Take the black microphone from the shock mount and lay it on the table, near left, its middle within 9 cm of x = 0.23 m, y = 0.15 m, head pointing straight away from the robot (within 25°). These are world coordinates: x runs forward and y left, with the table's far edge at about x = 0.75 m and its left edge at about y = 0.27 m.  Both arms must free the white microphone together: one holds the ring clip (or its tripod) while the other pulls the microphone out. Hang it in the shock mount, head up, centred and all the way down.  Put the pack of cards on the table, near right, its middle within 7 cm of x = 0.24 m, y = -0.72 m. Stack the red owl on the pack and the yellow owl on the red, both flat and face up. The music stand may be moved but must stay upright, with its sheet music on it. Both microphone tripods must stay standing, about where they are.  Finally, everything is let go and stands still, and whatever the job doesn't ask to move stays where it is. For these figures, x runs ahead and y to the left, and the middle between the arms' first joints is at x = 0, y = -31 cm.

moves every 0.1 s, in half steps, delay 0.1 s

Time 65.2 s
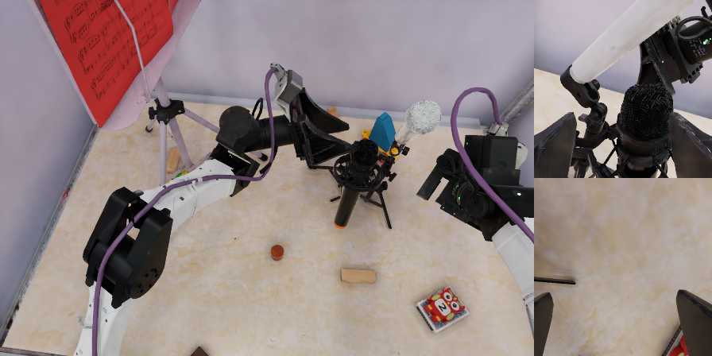C560 R594656325538576552581500442085 L538628345596473503495470405066

R497492508 L465500469508506495500
R498496504 L469490473510504495500
L472482481508502495500
L474482483508502497505
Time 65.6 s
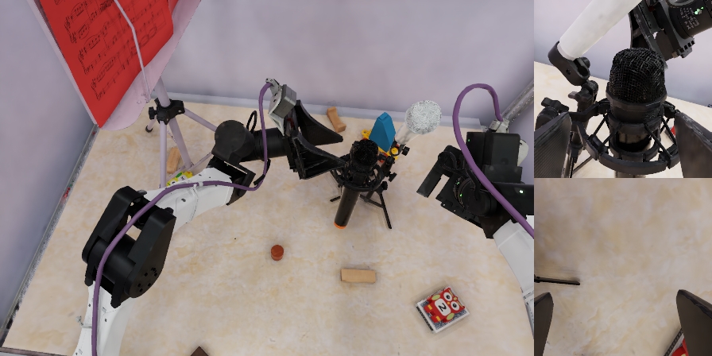C560 R593654326536576553582501443085 L536634342596473500492470405070

L476480482506502497505
L476484484
L476486484
L476486484
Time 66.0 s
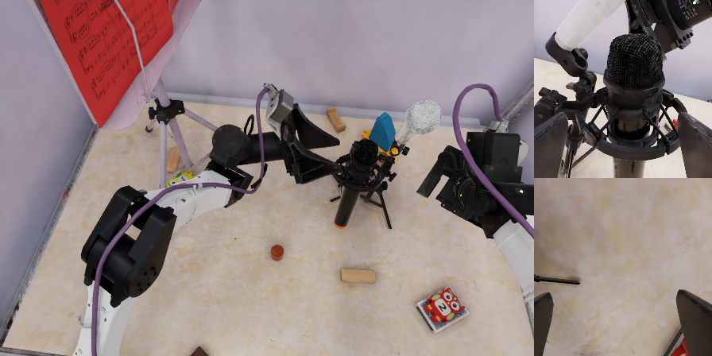C560 R593655326536576553582501443085 L535636341596474499491471405074

L476484484
L478480486
L481474488
L483472490
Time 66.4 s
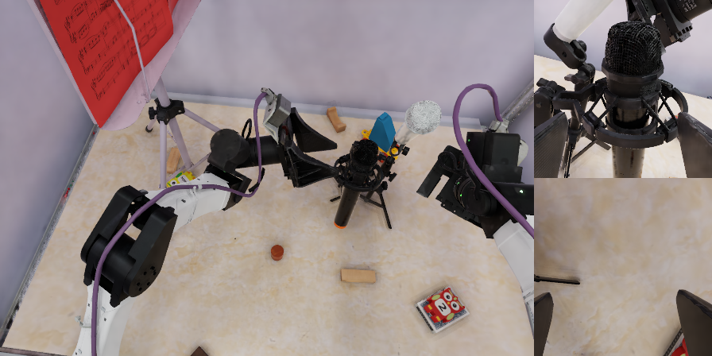C560 R593655326536576553582501443085 L534638340596473499491471405074

L483472490
L485472491
L491478495
L498490496
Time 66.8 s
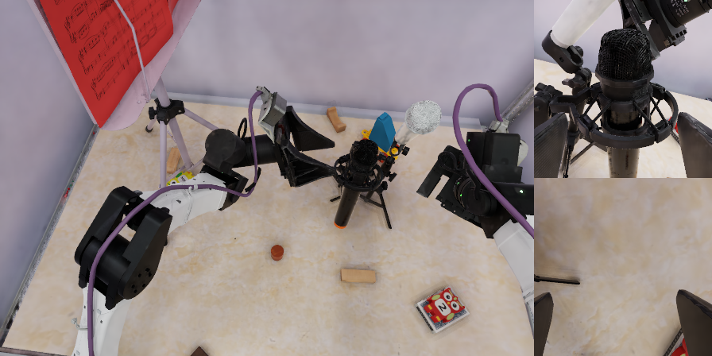C560 R593655326536576553582501443085 L532634339596472498491473404074

L500504500
L502512502
L502512502
L502510502
L502510504
L500508504
L502508504
L502508504
L502508502
L502508504
L514506503498502502500
L528502501
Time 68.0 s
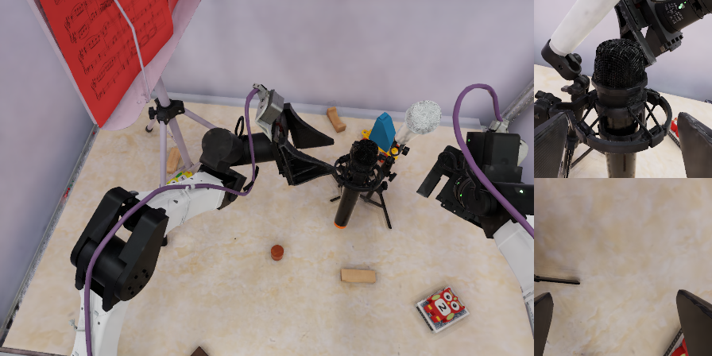C560 R593655326536576553582501443085 L531633339596472498490474404074

L548496501500502500500
L562492500
L560498498
L560508498
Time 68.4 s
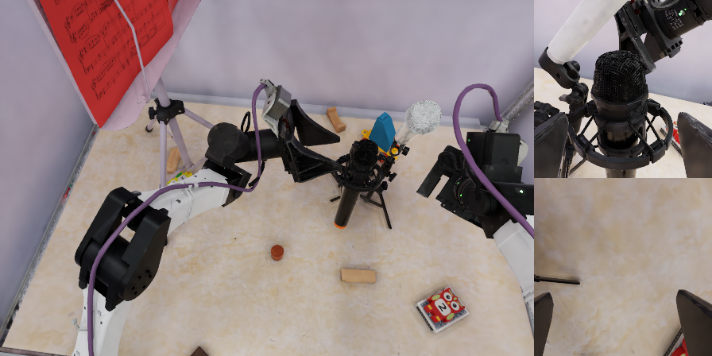C560 R593655326536576553582501443085 L535631339596472497489474404074

L553510503498498498500
L545506509
L543506506
L539506504
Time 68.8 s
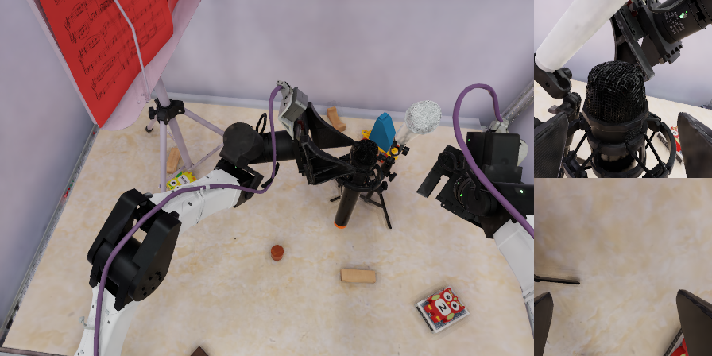C560 R593655326536576553582501443085 L541632338596472496488472405074

L538504502
L534504502504496498500
L534508500
L532512501
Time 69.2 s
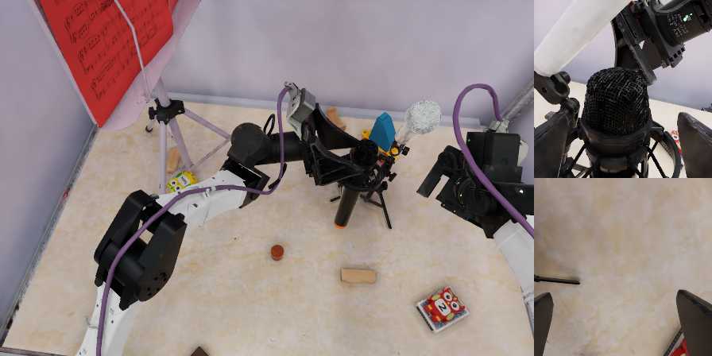C560 R593655326536576553582501443085 L544632338596472496488472405074

L530512501
L526510501
L520506502
L519502504504496498500
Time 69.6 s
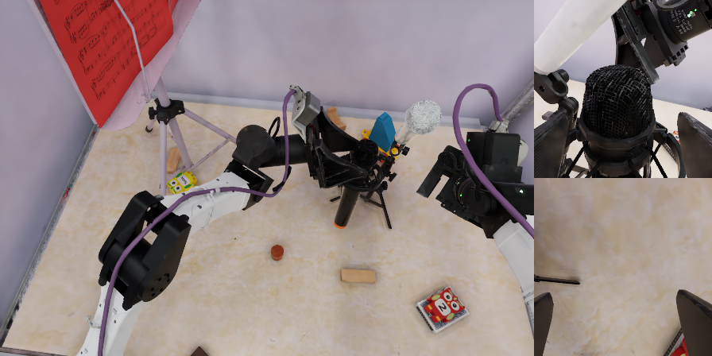C560 R593655326536576553582501443085 L546634337596473496488471405074

L517500504504496496500
L514500503
L510502501
L504500500
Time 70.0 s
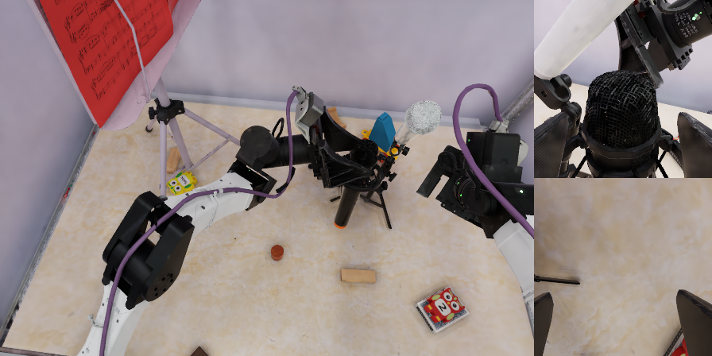C560 R593655326536576553582501443085 L548634338596472497489472405074

L500496500
L498494500
L498494498
L498494498
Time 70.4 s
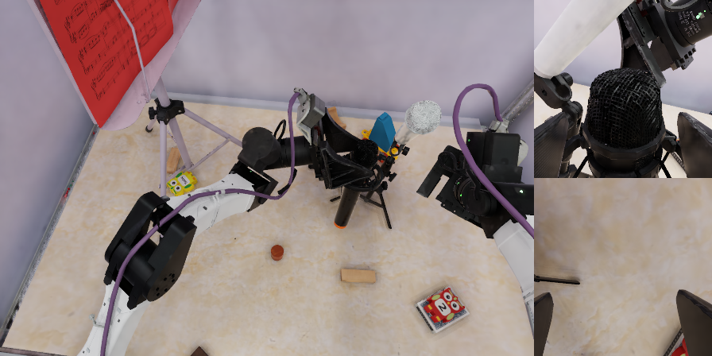C560 R593655326536576553582501443085 L549635338596472498490472405074

L498496498
L498496498
L498496498
L498496498
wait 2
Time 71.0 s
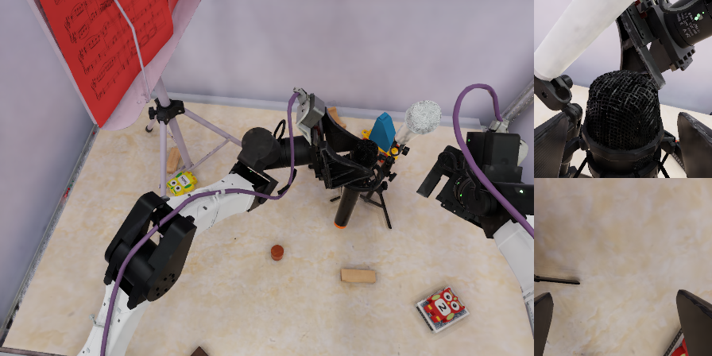C560 R593655326536576553582501443085 L548634338596471498490473404074

hold
L502498498
L504498498
L504498498
L504498498
L504498498
L504498498
L504498498500502502460
L504500498500502502460
L504502498500502502469
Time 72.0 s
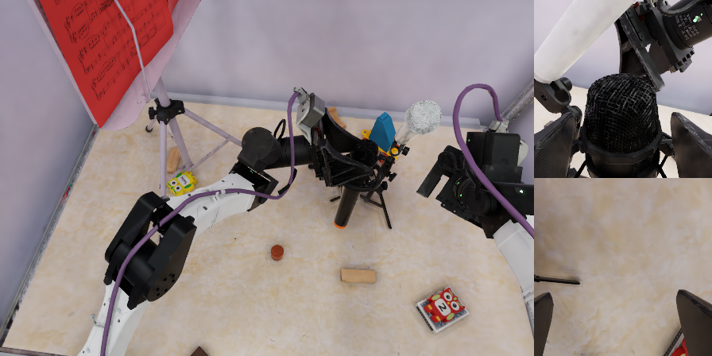C560 R593655326536576553582501443085 L549633338596471498489473404057

L502502498500502502485
L502502498500500502484
L502502498500500500484
L502496500
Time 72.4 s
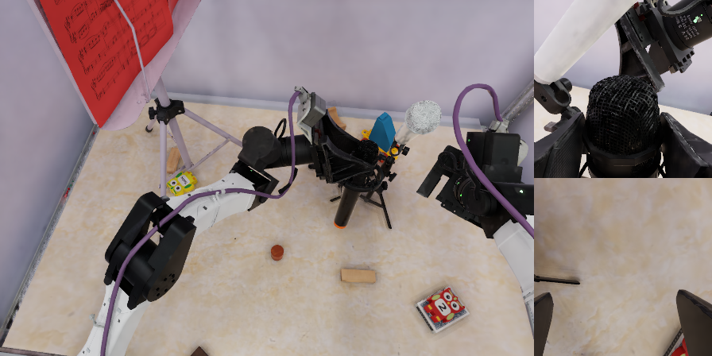C560 R593655326536576553582501443085 L549633338596471497489473404050

L500488502
L500482504
L501474506
L499468506
L499466506
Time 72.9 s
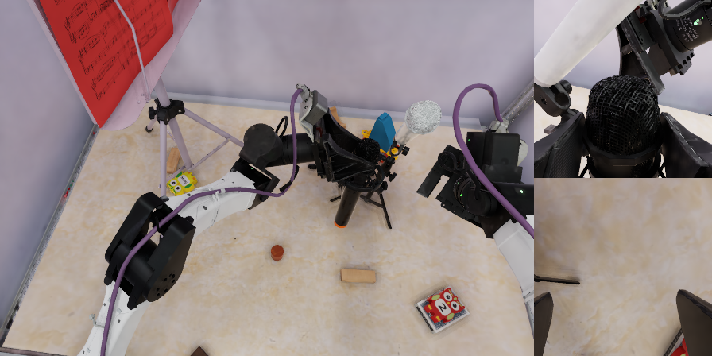C560 R593655326536576553582501443085 L549632338596472497489473404050

L497466506
L497464508
L495468507
L494474505
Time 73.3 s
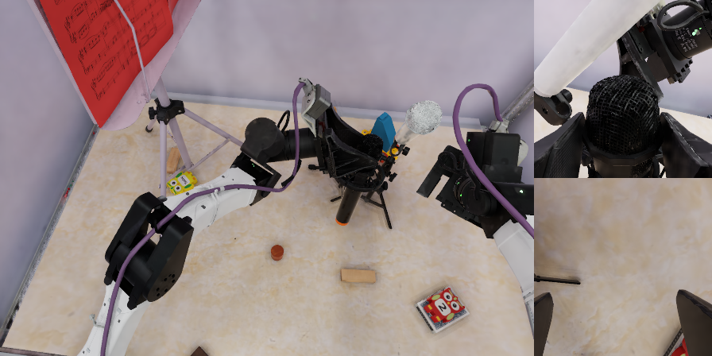C560 R593655326536576553582501443085 L550630339596472497489473404050

L492480505
L492482505
L492482505
L492482505
L492482505
L492482503
L492482503
L492484503
L494484503
L494484503
L494484501
L496484500
L496486500
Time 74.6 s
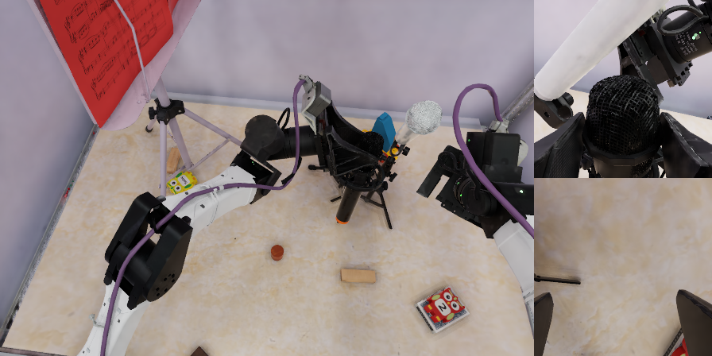C560 R593655326536576553582501443085 L550629339596472497489473404050

L498488500
L498494500
hold
hold
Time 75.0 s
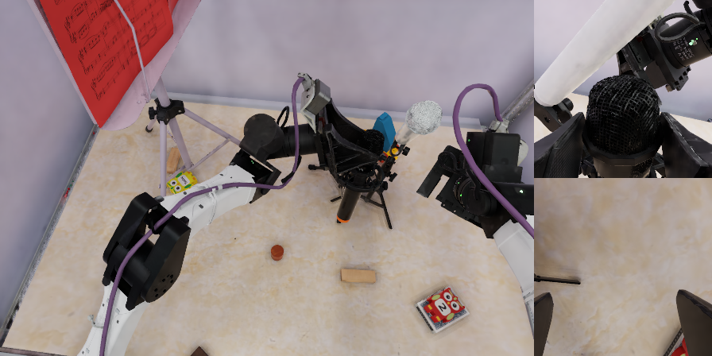C560 R593655326536576553582501443085 L550627339596471497489473404050

hold
L498484502
L499468506
L497446512500498498490
L497436514
L496434519494496499490
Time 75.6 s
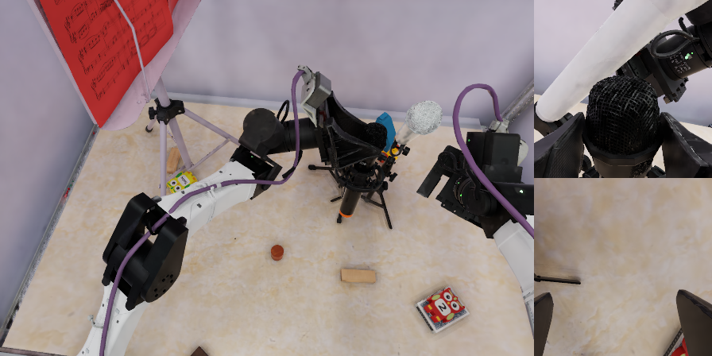C560 R593655326536576553582501443085 L550621340595469497489476404050

L496436521492496501490
L495442525490494499490
L493448527488494499490
L489452527488494497490
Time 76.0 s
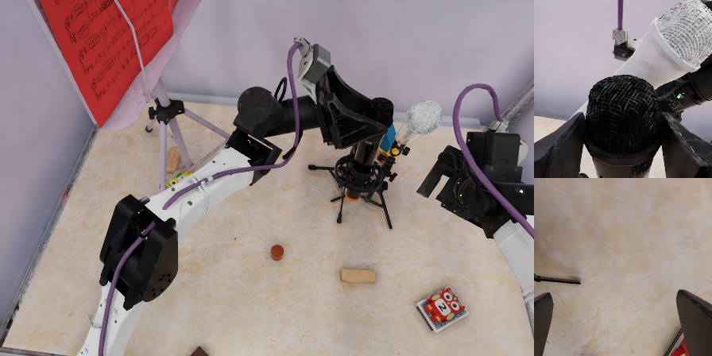C560 R593655326536576553582501443085 L548608342594466498490479403050

L487454529488494497490
L483456530485494495490
L481458532485494493490
L479468534483492492490
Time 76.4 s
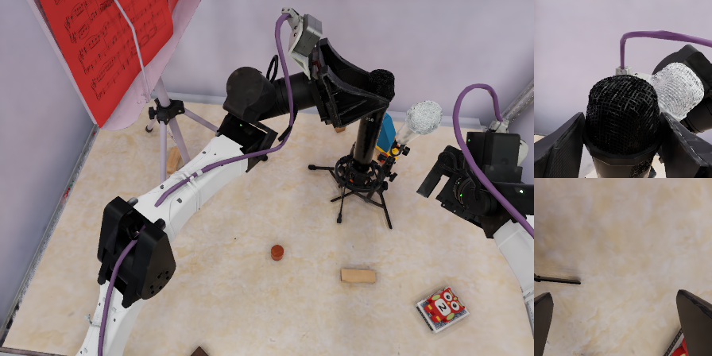C560 R593655326536576553582501443085 L545595345592460501492480402050

L478472536483492492490
L476474539483494490490
L474468539485494489490
L473464531485496489490
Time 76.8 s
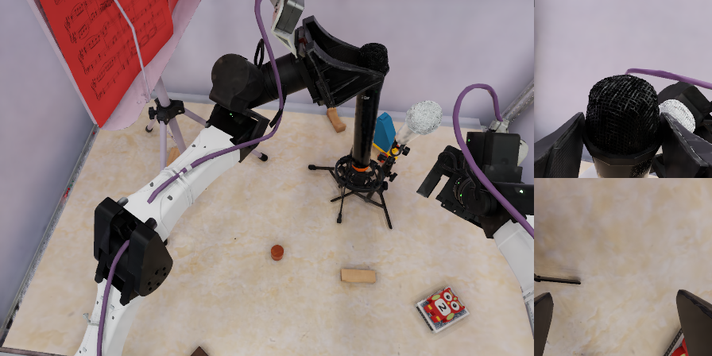C560 R593655326536576553582501443085 L540585347588454505494478403050

L477478531483496494490
L488498523480498500490
L491502515482500504490
L497502508484500506490
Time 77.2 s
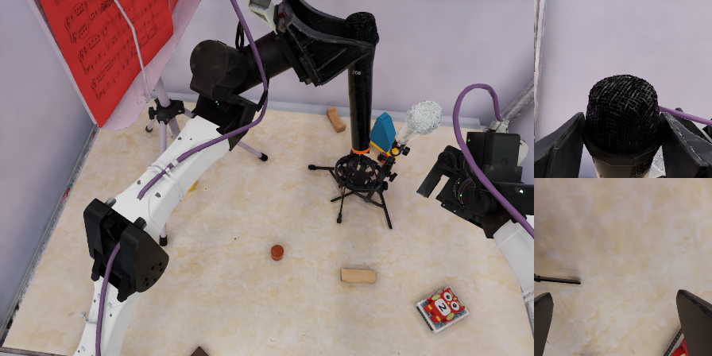C560 R593655326536576553582501443085 L533576350585448507495478403050

L500498500488500505490
L501508490485498508490
L503524488479496510490
L501556472467492515490
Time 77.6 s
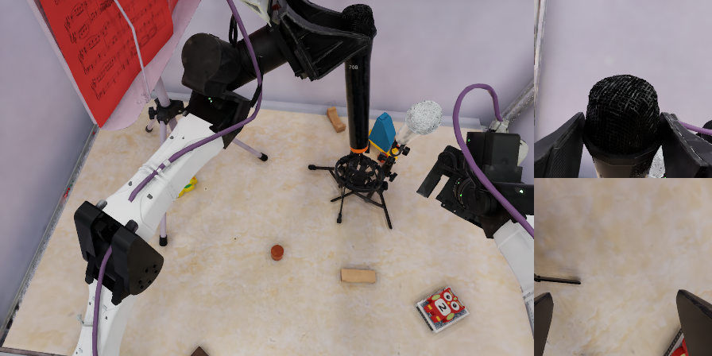C560 R593655326536576553582501443085 L531572348585449509495476403050

L502574458464490518490
L505584453466490520490
L507582447468488519490
L505590449468486519490
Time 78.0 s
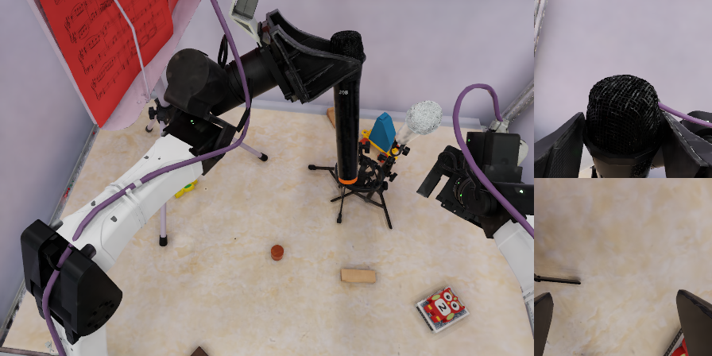C560 R593655326536576553582501443085 L528577340588456519501461408050

L503606455464486524490
L498614458464486526490
L492618463465486528490
L488624465463486528490
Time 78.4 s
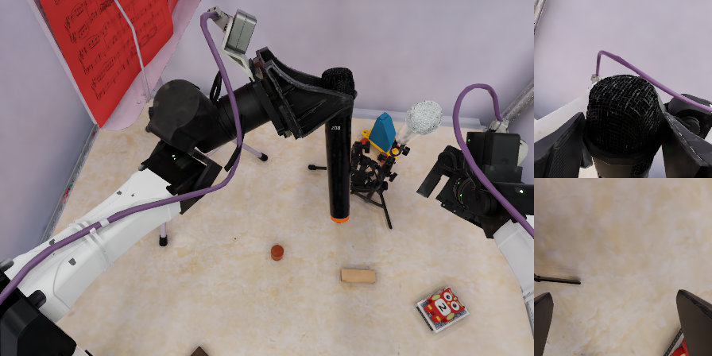C560 R593655326536576553582501443085 L525584330589465530509450414050

L483626468465486530490
L477630470465488532490
L477628474467490532490
L472632481467490534490
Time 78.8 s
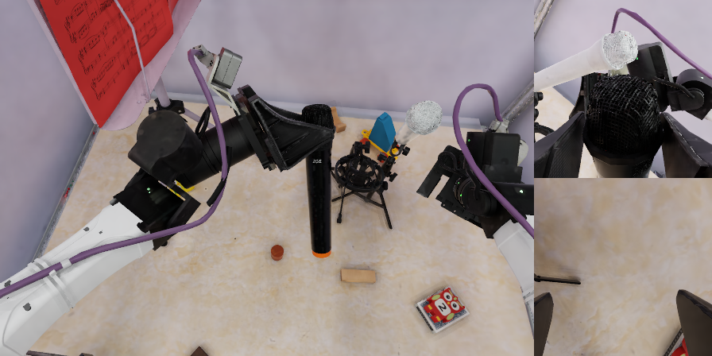C560 R593655326536576553582501443085 L519593323588478541521440423050

L466634483469492533490
L465636488469492535490
L455636495471492535490
L450634499473494535490
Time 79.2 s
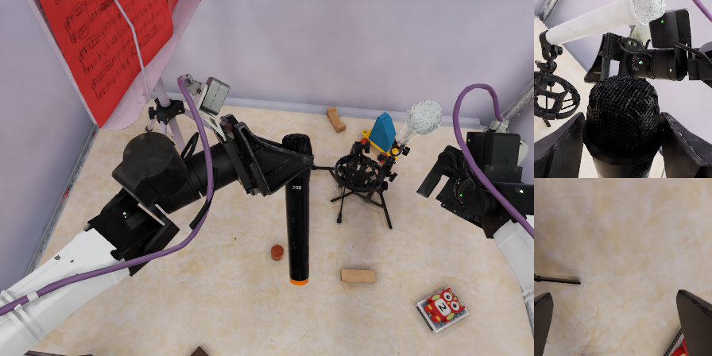C560 R593655326536576553582501443085 L512603318588492547531434431050

L448632503475494533490
L446634504475496533490
L448634499475498533490
L449628497477500533490
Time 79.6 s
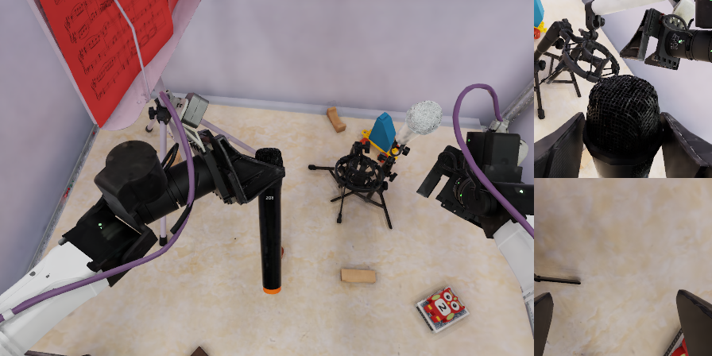C560 R593655326536576553582501443085 L502614320584505554543433440050

L445626496477502533490
L443622492475504533490
L445620490475506531490
L442620488473508531490
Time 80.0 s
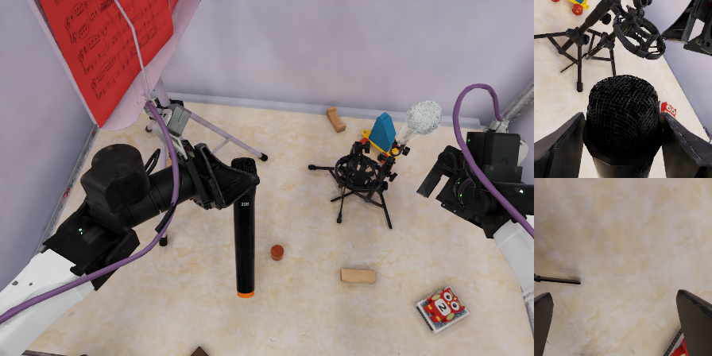C560 R593655326536576553582501443085 L491623321578517560554435447050

L440620484473508531490
L442618482473510531490
L438616480473508531490
L435612478471510531490
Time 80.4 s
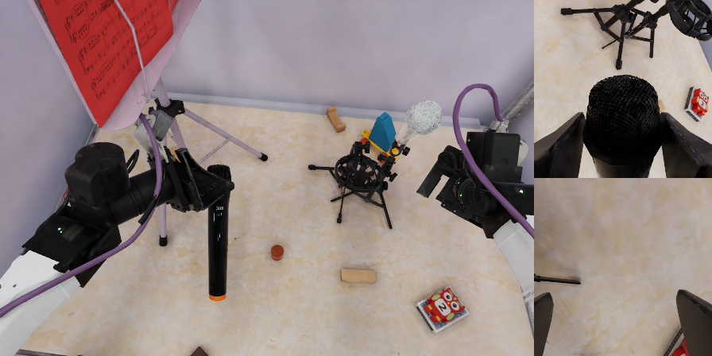C560 R593655326536576553582501443085 L479632323573530562564439454050

L439608478471510529490
L435604478471510527490
L433596479471510527490
L438588480472510525490
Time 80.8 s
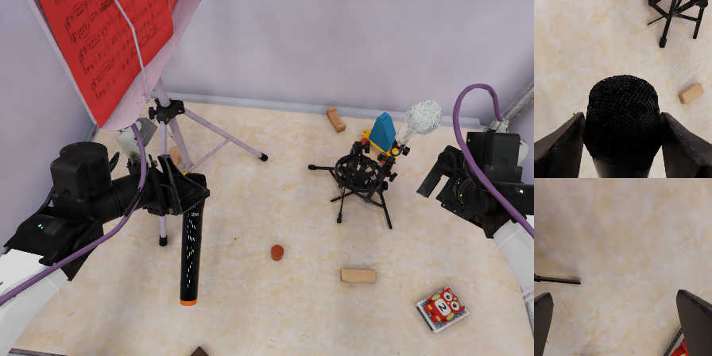C560 R593655326536576553582501443085 L467641323565544562574445462050

L434584483472510525490
L436578486472510523490
L437574490472510521490
L436578488470510521490
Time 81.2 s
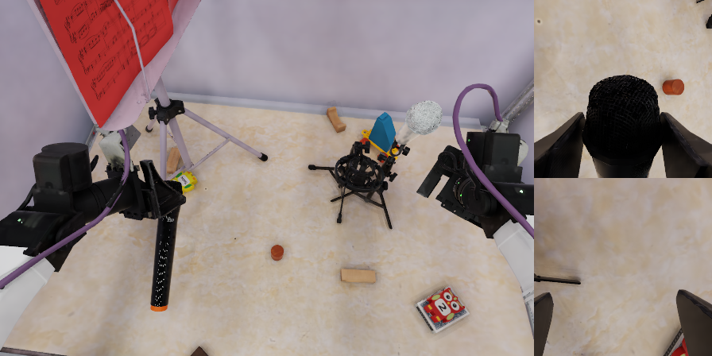C560 R593655326536576553582501443085 L454648323556556562582453469050

L434578489470510521490
L436576486470510521490
L433578489470508521490
L431578489470506523490
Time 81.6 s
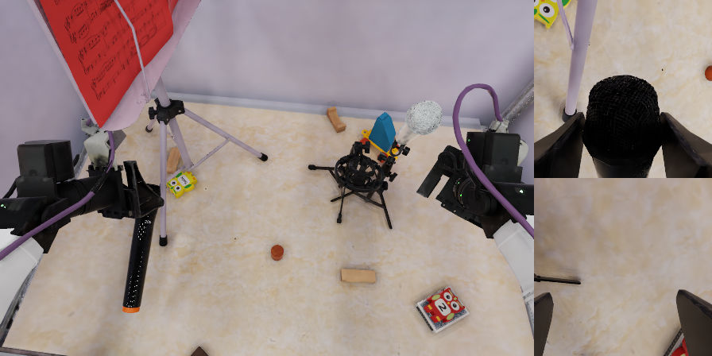C560 R593655326536576553582501443085 L442653324547566559588460474050

L433578489470506523490
L431580489470504523490
L429580489470504523490
L431578489470502521490
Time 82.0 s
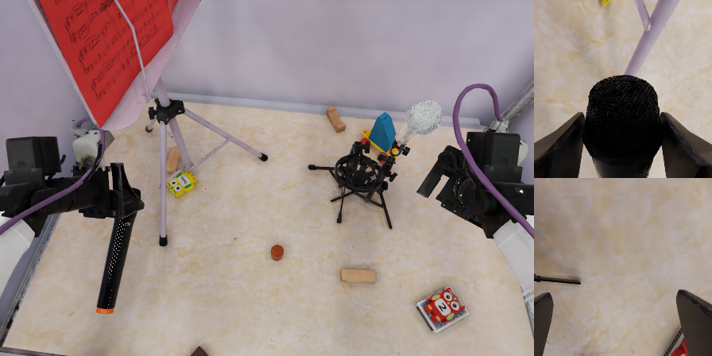C560 R593655326536576553582501443085 L429659325536575555593471479050

L429580491470502521490
L429580491470502523490
L431578491470502521490
L429580489468502521490
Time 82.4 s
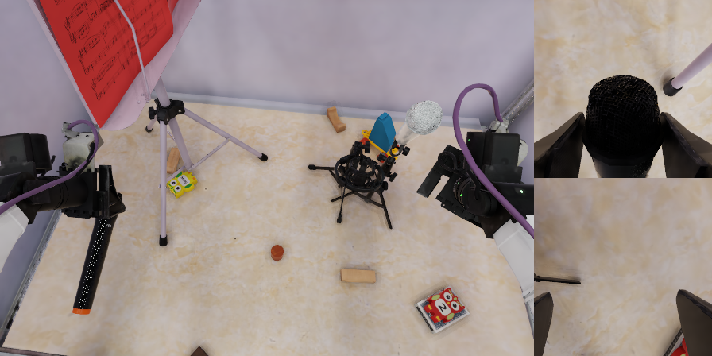C560 R593655326536576553582501443085 L417666326523583551597482485050

L427582489468502521490
L431580489468502521490
L436588486470502519490
L446588487474502517490
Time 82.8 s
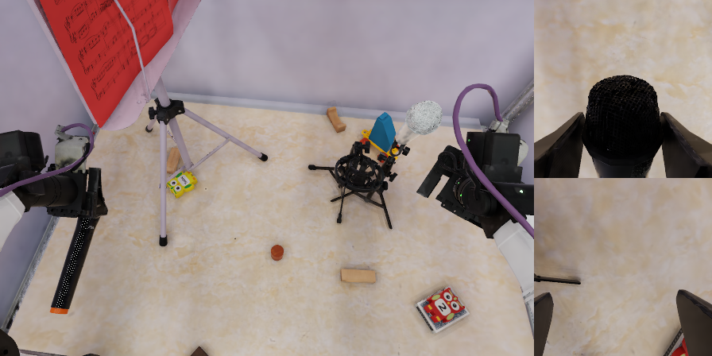C560 R593655326536576553582501443085 L404672327509589544599495490050

L465576488477504510490
L479580490482504504490
L495584488484506500490
L503586488483506496490
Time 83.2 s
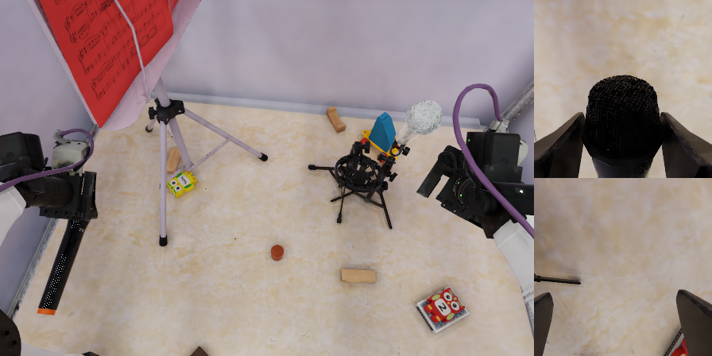C560 R593655326536576553582501443085 L397677327500591541600503492050

L510590481481506494490
L514588476481506492490
L516584476483506492490
L516580476483506490490
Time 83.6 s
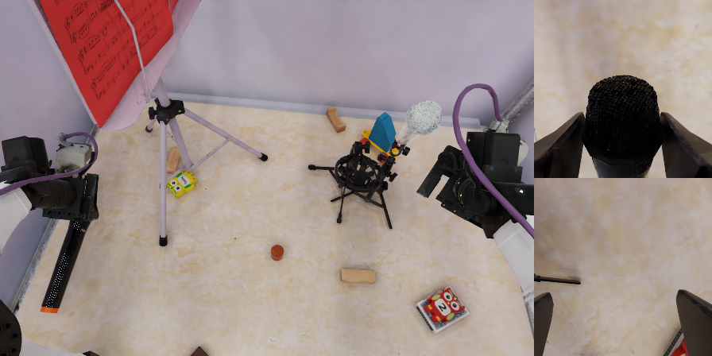C560 R593655326536576553582501443085 L396681328499591541600505492050

L516578476481508490490
L518576476481508490490
L517578472481508490490
L519576470481506490490
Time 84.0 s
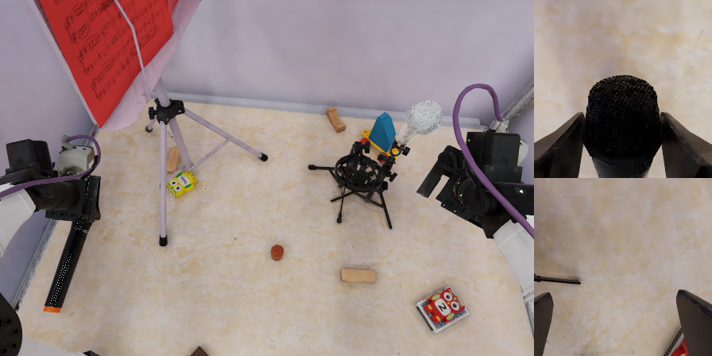C560 R593655326536576553582501443085 L396684329498591542600505492050

L519572470481506490490
L519566470481506490490
L519562470481506490490
L519562468481506490490
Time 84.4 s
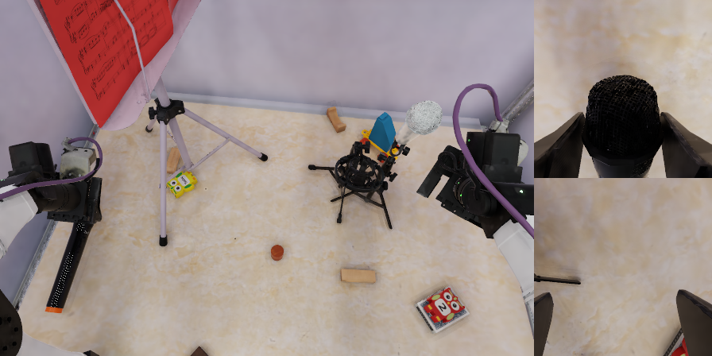C560 R593655326536576553582501443085 L396685329498591542600506492050

L521562468481506488490
L519556470481506490490
L516536480487506491490
L511512491495504494490
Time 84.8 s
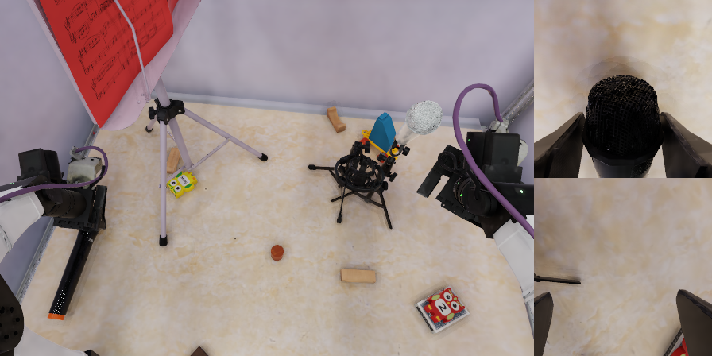C560 R593655326536576553582501443085 L397692326501594535600503491050

L508500495
L506498495
L504496498
L502496498
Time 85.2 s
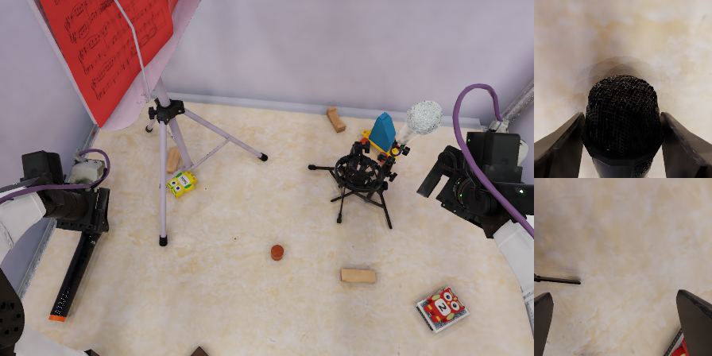C560 R593655326536576553582501443085 L398694325503594534599501489050

L502496498
L500496498
L500496500
L498496500
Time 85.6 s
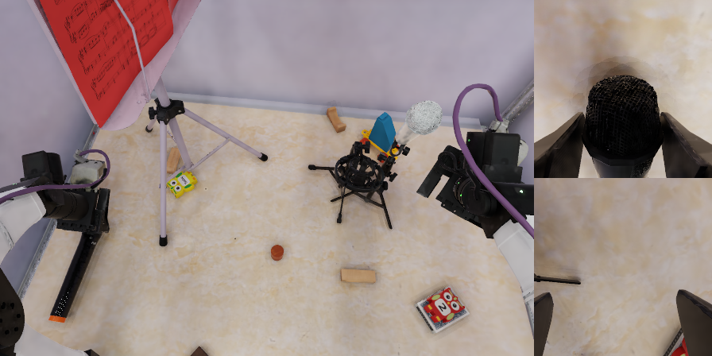C560 R593655326536576553582501443085 L398694325504594534599500489050

L498496500
L498496502
L498496502
L500496502
L498496502500500500526
L498496502502500500526
L498496502502500500524
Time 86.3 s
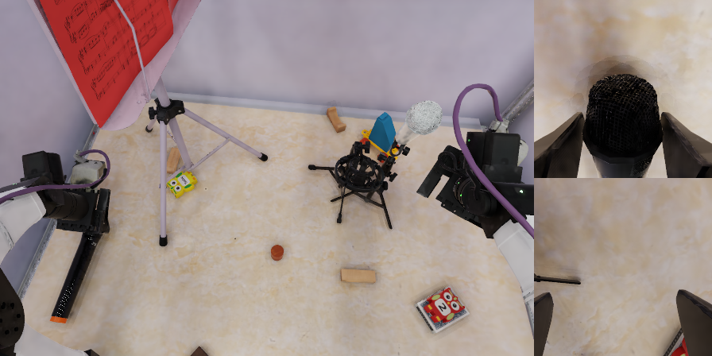C560 R593655326536576553582501443085 L398694325504594533599500489062

L498496504
L498496504
L498496504
L500496504
L500478500
L500460496
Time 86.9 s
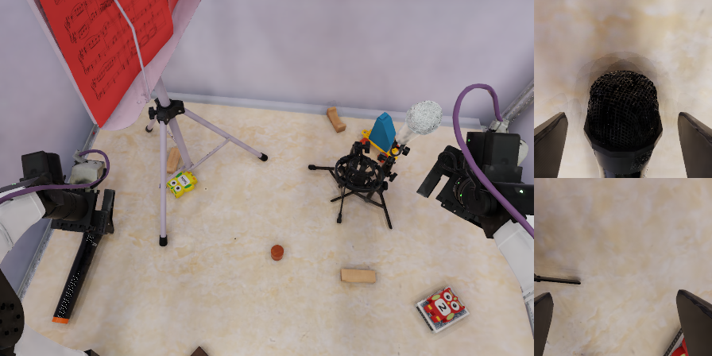C560 R593655326536576553582501443085 L398693325504594533599500489075

L502420496504502498500
L504386500510506497500
L516366518521512490500
L527364529529520485500
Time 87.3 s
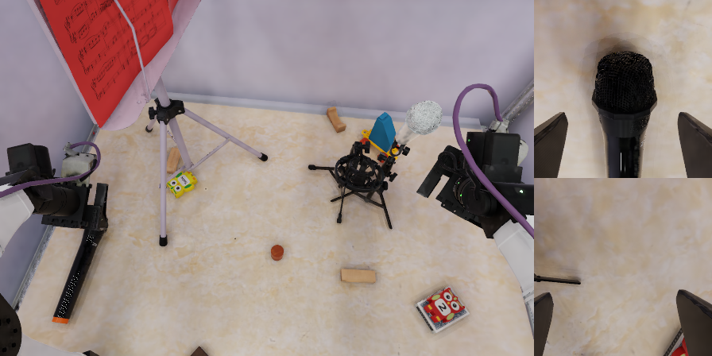C560 R593655326536576553582501443085 L398682325504593537599500489075

L540374536532526479500
L547382543532530477500
L555386545536532474495
L561386548540534474495
